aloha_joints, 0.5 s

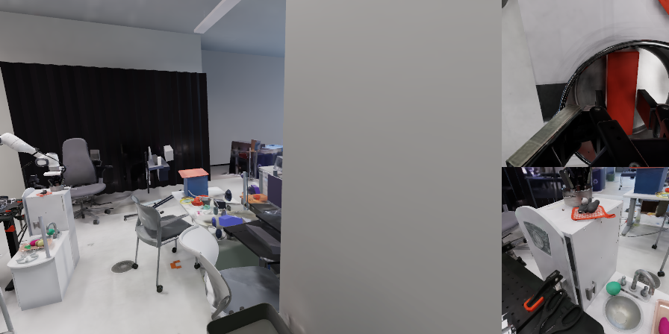R joints 13 29 -10 -108 8 136 -89, 637 39 30, 1 0 -100, -100 6 -1, 36. Camera 1527 -2984 790, 36 91 -22, 93 -36 0
[0.228, 0.500, -0.183, -1.877, 0.136, 2.375, -1.547, 0.41]

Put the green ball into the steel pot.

[0.137, 0.410, -0.218, -1.835, 0.195, 2.183, -1.512, 0.91]
